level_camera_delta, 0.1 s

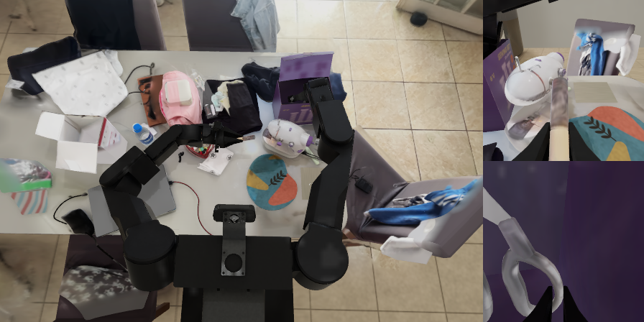R 308 1089 667, 15 92 37, -21 -34 92, 9. L -6 972 419, 99 13 -2, -2 0 -100, 15. Camera 1172, 0 95 32, 100 0 0

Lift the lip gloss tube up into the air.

R501507500500501499491 L500500500500500500495
